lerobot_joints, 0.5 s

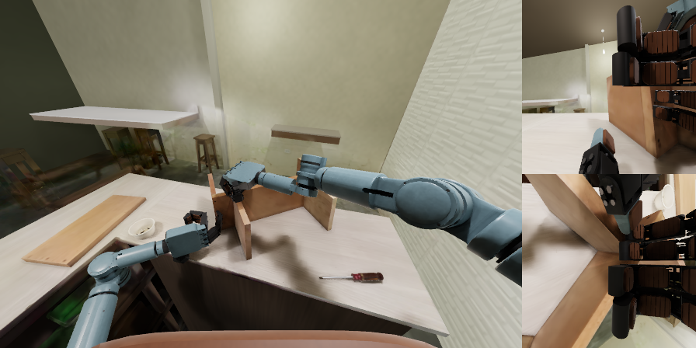R joints 1 111 109 20 -86 -30 53, 540 101 175, 0 2 -100, -85 -53 -1, 0, tips -73 -89 89, -68 -95 101, -41 -92 86, -14 -82 62, 5 -92 53. L joints -96 -85 -109 92 -91 -86 -3, 511 232 82, 95 32 -2, 31 -89 33, 85, tips -77 66 113, -93 162 114, -70 177 111, -12 82 59, 8 91 53. Torso joints 380. Base. Camera 50 1 561, 86 0 -50, 0 -100 0
{"right_j1.pos": 1.4, "right_j2.pos": 111.2, "right_j3.pos": 109.4, "right_j4.pos": 20.2, "right_j5.pos": -86.3, "right_j6.pos": -30.4, "right_j7.pos": 52.8, "right_grip.pos": 0, "right_thumb_x.pos": -72.6, "right_thumb_y.pos": -89.3, "right_thumb_z.pos": 88.9, "right_index_x.pos": -67.5, "right_index_y.pos": -95.4, "right_index_z.pos": 100.7, "right_middle_x.pos": -40.8, "right_middle_y.pos": -91.8, "right_middle_z.pos": 86.4, "right_ring_x.pos": -14.1, "right_ring_y.pos": -81.7, "right_ring_z.pos": 62.1, "right_little_x.pos": 5.5, "right_little_y.pos": -92.0, "right_little_z.pos": 53.4, "left_j1.pos": -95.6, "left_j2.pos": -85.1, "left_j3.pos": -108.8, "left_j4.pos": 91.7, "left_j5.pos": -90.7, "left_j6.pos": -86.0, "left_j7.pos": -3.2, "left_grip.pos": 58, "left_thumb_x.pos": -76.6, "left_thumb_y.pos": 66.3, "left_thumb_z.pos": 113.3, "left_index_x.pos": -92.5, "left_index_y.pos": 161.8, "left_index_z.pos": 114.3, "left_middle_x.pos": -69.9, "left_middle_y.pos": 176.6, "left_middle_z.pos": 111.0, "left_ring_x.pos": -12.1, "left_ring_y.pos": 81.8, "left_ring_z.pos": 59.3, "left_little_x.pos": 8.3, "left_little_y.pos": 91.5, "left_little_z.pos": 52.5, "t1.pos": 380.2, "forward.pos": 0.0, "left.pos": 0.0, "turn_left.pos": 0.0}

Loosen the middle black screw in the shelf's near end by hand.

{"right_j1.pos": 1.4, "right_j2.pos": 111.2, "right_j3.pos": 109.4, "right_j4.pos": 20.2, "right_j5.pos": -86.3, "right_j6.pos": -30.4, "right_j7.pos": 52.8, "right_grip.pos": 0, "right_thumb_x.pos": -72.2, "right_thumb_y.pos": -88.8, "right_thumb_z.pos": 89.5, "right_index_x.pos": -67.8, "right_index_y.pos": -96.2, "right_index_z.pos": 101.3, "right_middle_x.pos": -40.8, "right_middle_y.pos": -91.6, "right_middle_z.pos": 86.2, "right_ring_x.pos": -14.1, "right_ring_y.pos": -81.4, "right_ring_z.pos": 61.6, "right_little_x.pos": 5.5, "right_little_y.pos": -91.8, "right_little_z.pos": 52.7, "left_j1.pos": -94.7, "left_j2.pos": -86.2, "left_j3.pos": -109.2, "left_j4.pos": 88.3, "left_j5.pos": -93.6, "left_j6.pos": -86.1, "left_j7.pos": 1.7, "left_grip.pos": 57, "left_thumb_x.pos": -76.4, "left_thumb_y.pos": 66.9, "left_thumb_z.pos": 113.0, "left_index_x.pos": -92.7, "left_index_y.pos": 162.3, "left_index_z.pos": 114.2, "left_middle_x.pos": -70.0, "left_middle_y.pos": 176.8, "left_middle_z.pos": 111.0, "left_ring_x.pos": -12.1, "left_ring_y.pos": 82.1, "left_ring_z.pos": 60.0, "left_little_x.pos": 8.3, "left_little_y.pos": 91.5, "left_little_z.pos": 52.8, "t1.pos": 380.2, "forward.pos": 0.0, "left.pos": 0.0, "turn_left.pos": 0.0}
